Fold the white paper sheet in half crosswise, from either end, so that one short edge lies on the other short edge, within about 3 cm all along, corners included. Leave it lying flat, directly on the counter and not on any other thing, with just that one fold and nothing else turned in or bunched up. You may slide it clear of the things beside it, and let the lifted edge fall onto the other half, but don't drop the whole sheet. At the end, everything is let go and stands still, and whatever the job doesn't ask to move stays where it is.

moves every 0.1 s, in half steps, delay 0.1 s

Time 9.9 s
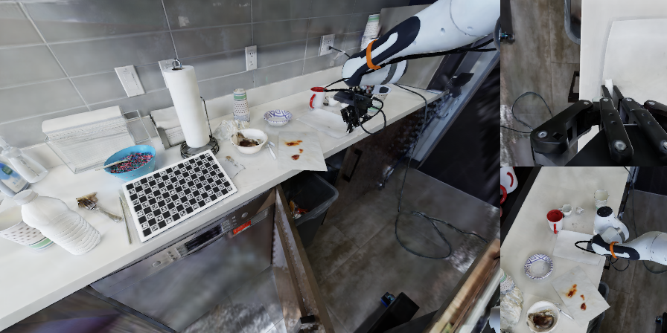C540 R610607434499600499444501583008e613499322

R502324517504496499491
R498328528504496499491
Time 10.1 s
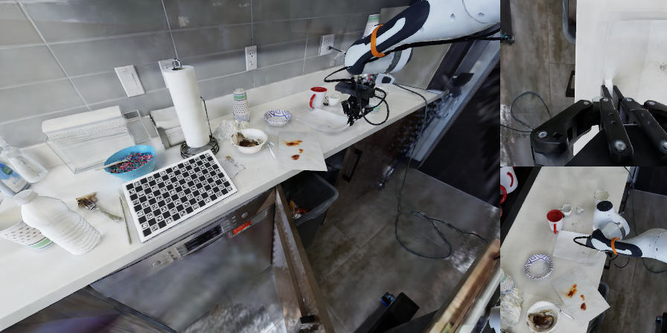C540 R609598435498600499443500582008e614497321

R494340535506498498491
R484384551507500499491
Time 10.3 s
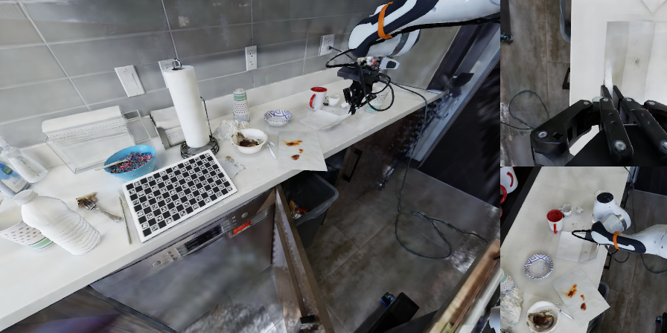C540 R607583438496600501443497582008e615494319

R475424568511500501491
R470456575513500502491
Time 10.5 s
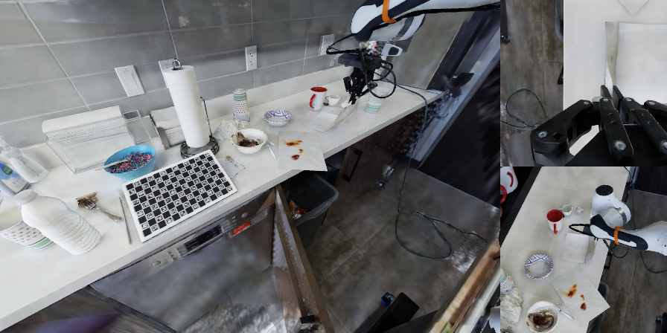C540 R605577441495600503443495582008e616494320

R460490584515500505491
R454510589516500509491
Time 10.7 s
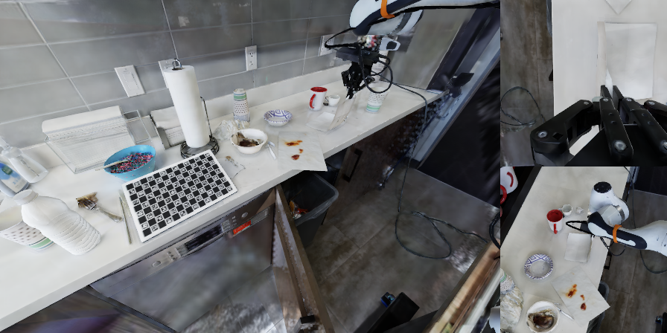C540 R603574445494600506443492582008e616497321

R452516591519500510491
R455530591522500510491
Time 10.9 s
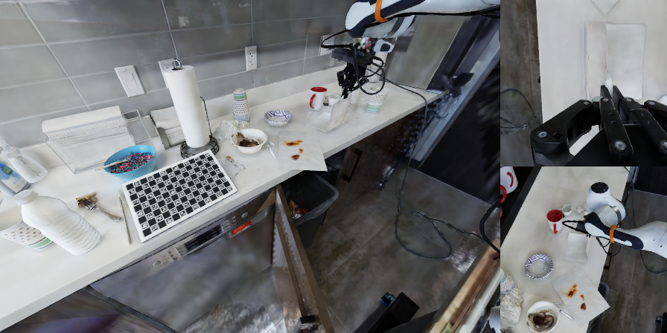C540 R599576450492599509443488581008e615501324

R457540587523500511491
R460544578523500511491
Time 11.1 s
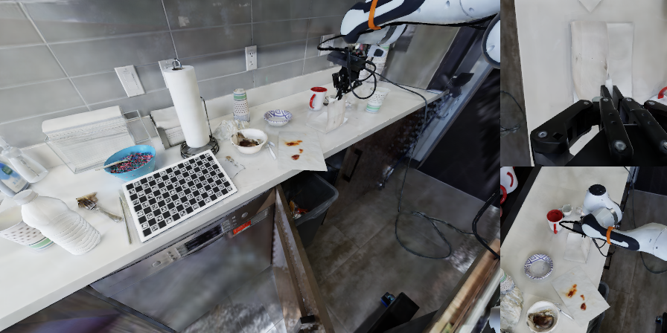C540 R596580455489599513444483581008e615505327

R463550573521500511491
R466550567521498511491
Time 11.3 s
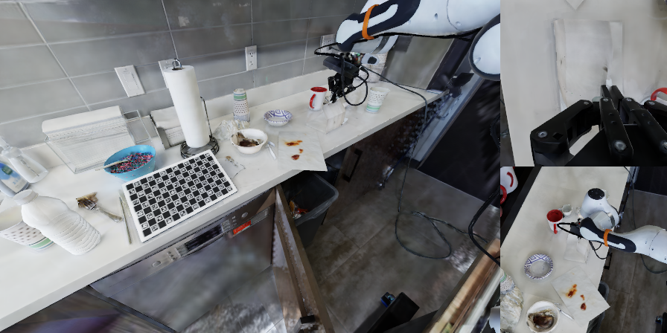C540 R593585460486597517445478580008e614509329

R474534555518498508491
R479530548517496507491
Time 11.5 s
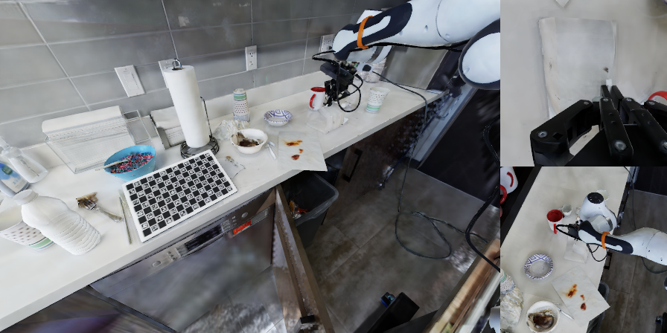C540 R591590463484596521446473580008e614512331

R482524543515496505491
R485514537514494504491
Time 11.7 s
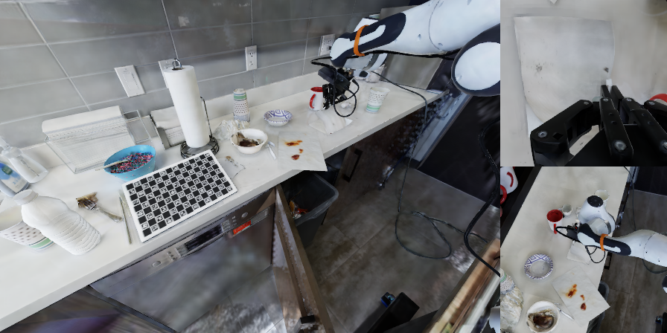C540 R589594465482596523447471580008e614515332

R487512533513494502491
R488508529513494502491
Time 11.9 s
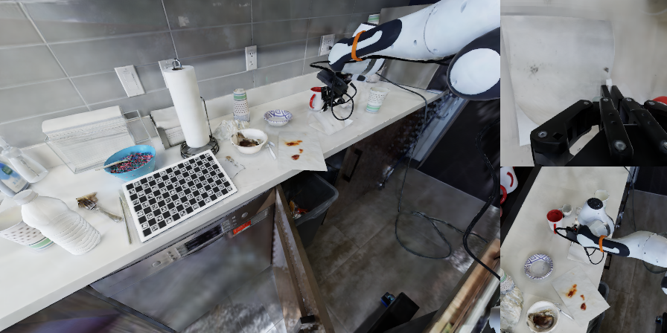C540 R588597467481595525448469579008e614517333

R490504528511494504491
R491498524510494502491
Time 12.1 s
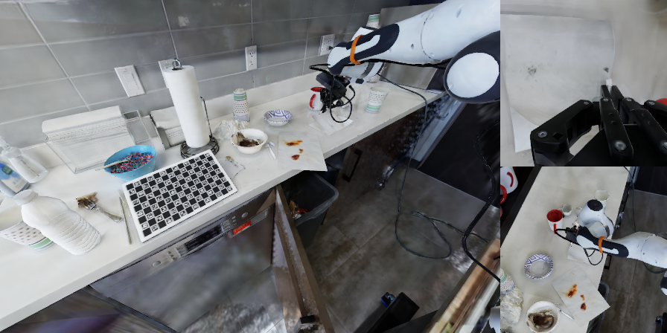C540 R588599468480595526448467579008e614518333

R493496522508494501491
R493496522508496501491
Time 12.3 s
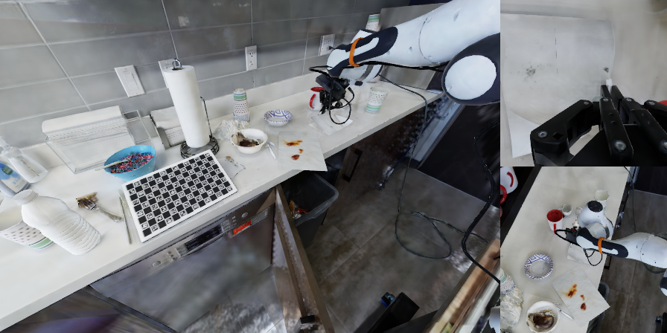C540 R588601468480594527448467579008e614520333

R490496522508496501491
R492496521508494501491
